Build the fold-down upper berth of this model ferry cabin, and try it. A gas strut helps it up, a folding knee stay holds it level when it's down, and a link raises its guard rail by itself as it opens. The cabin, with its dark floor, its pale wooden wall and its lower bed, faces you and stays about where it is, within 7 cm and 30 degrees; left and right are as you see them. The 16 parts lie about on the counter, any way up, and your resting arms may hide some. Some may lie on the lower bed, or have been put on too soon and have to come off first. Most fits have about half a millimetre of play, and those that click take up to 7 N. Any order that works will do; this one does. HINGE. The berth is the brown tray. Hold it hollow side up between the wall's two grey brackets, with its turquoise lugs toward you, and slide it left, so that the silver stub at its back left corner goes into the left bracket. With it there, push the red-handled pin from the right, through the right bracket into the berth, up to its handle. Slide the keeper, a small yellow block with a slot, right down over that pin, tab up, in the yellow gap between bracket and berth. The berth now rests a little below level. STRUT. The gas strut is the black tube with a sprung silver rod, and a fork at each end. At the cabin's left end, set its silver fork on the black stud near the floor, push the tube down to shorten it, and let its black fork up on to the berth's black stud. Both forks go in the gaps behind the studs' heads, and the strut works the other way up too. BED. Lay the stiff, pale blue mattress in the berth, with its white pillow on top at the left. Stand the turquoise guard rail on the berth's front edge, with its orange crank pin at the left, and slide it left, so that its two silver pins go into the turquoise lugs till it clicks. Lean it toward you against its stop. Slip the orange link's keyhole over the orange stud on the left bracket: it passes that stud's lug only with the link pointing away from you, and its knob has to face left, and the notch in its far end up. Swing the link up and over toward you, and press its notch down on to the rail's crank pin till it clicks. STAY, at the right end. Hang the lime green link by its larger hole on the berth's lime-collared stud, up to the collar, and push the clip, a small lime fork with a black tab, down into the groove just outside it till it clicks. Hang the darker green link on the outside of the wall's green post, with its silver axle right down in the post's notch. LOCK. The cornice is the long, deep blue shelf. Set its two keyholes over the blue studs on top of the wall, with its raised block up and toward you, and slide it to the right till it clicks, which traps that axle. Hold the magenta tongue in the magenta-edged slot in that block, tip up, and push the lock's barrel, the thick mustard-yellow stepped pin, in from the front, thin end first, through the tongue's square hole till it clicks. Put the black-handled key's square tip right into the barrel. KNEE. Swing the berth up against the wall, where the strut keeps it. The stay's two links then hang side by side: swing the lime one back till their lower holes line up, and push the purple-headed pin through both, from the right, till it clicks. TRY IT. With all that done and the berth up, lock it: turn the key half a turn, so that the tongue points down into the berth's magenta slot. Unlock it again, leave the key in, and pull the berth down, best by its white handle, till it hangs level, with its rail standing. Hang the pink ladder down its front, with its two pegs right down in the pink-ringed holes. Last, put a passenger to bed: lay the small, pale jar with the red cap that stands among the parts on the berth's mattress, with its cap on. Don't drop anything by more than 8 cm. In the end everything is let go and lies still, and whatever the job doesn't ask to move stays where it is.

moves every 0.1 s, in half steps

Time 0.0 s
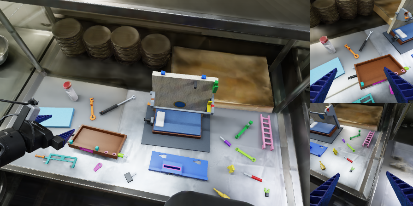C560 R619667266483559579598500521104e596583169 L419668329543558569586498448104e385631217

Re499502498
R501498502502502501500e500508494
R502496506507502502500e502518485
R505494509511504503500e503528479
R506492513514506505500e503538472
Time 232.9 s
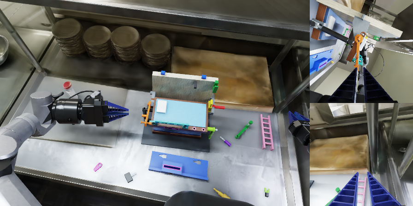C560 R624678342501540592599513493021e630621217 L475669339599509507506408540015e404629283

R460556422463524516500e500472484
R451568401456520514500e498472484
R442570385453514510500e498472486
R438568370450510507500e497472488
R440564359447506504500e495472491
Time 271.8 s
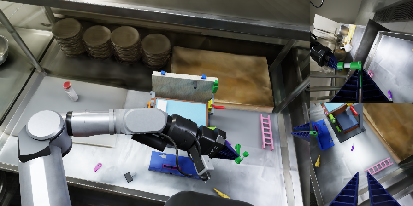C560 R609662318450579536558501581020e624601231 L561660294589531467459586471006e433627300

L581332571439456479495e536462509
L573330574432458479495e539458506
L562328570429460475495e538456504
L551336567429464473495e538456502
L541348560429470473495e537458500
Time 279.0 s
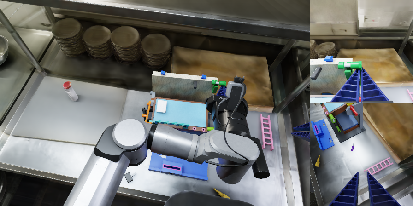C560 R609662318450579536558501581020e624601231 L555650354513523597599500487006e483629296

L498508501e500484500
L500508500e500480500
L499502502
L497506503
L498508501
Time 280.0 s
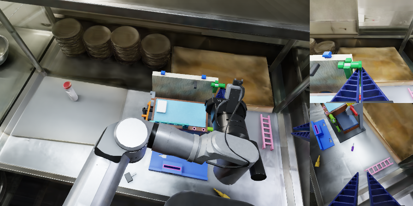C560 R609662318450579536558501581020e624601231 L555652354513523596599500487006e484625295

hold
L499502502
L499506502
L498506501
L500508500
L500508500e504486499
L500510500e504482499
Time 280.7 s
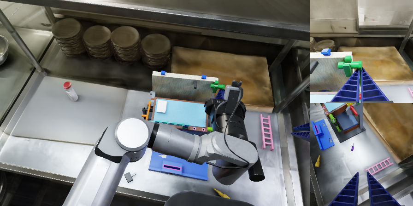C560 R609662318450579536558501581020e624601231 L555654354513523596599500487006e484625295

L501504502
L498504501
L498506501
L498508501
L500506500e502490499
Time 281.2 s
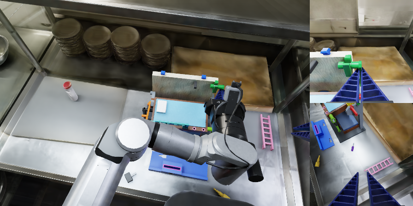C560 R609662318450579536558501581020e624601231 L555655354513523597599500487006e484624295

L500506500e504488499
hold
hold
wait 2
L498502501498500501522
L498502501498500501522
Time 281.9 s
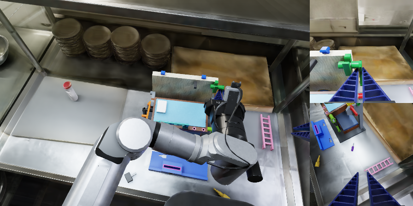C560 R609662318450579536558501581020e624601231 L556656354513524596599500486016e484622295

L500498500500500500516
L491498505
L491498505
L491498505
L491498505
L491498505
L491498505
L491498505
L491498505
L491498505
L491498505
L491498505
L491498505
L491498505
L491498505
L491498505
L491498505
L491498505
L496498501
L501500496500500500500
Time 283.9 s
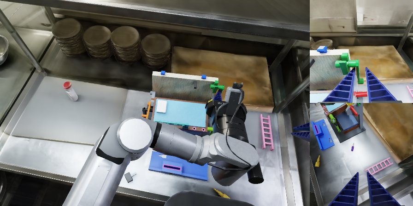C560 R609662318450579536558501581020e624601231 L557656353514524596599500486024e485622295

L501496487
L497494480
L498492476
Re500500500 L504494482e500498500
L506494484
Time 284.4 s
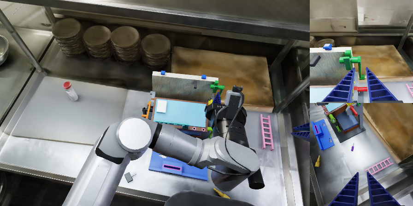C560 R609662318450579536558501581020e624601231 L555655350513524596599500487026e485622295

L505496486
L506496484500502500514
L504494482500502500514
L506496482499504498508
Re500500500 L507498488e500504500
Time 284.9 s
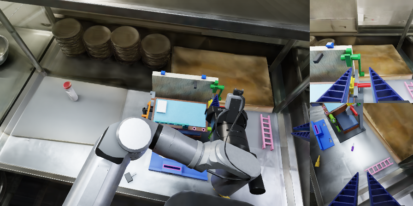C560 R609662318450579536558501581020e624601231 L555654347513523596599500486039e485621295

L504496491
L503498489
L505496486
L505496486
L506498490
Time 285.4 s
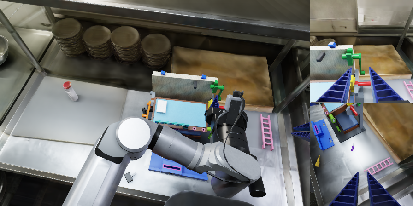C560 R609662318450579536558501581020e624601231 L555653346513523596599500486039e485622295

L506500492
L507500494
L507500494
L507500494
L507500494
L505498497
L503500497
hold
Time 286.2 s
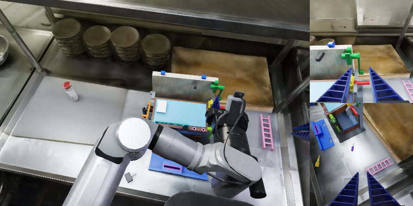C560 R609662318450579536558501581020e624601231 L555653345514523596599499486039e485622295

hold
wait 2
L502500501e502500499
L505500503498502501500e498500501
L512502505498506499500e495500503
L517502510497508495500e489500505
